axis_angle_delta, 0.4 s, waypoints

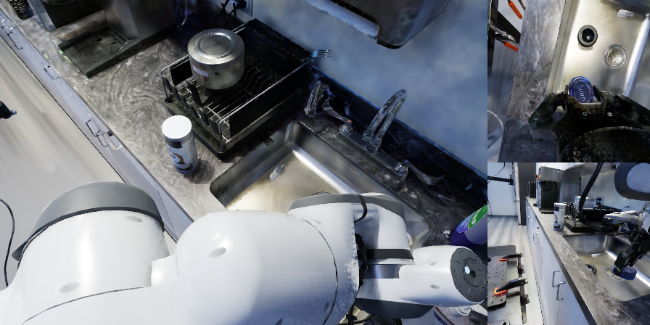R 525 -264 37, 5 24 -97, 98 16 9, 58. Camera 227 -191 798, 40 36 -84, 68 -74 1

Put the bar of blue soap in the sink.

position: 2.8 2.8 -10.7; rotation: -0.87 0.36 -0.32 3.5; gripper: 1.8
